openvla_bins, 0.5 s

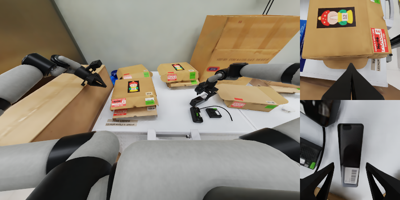R 379 -25 611, -4 72 70, -48 -63 62, 65. L -265 -82 488, 63 48 60, 10 72 -68, 0. Base. Camera 488, 0 -70 -72

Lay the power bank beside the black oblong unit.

129 136 136 129 129 127 187 128 128 128 128 128 128 0 128 128 128
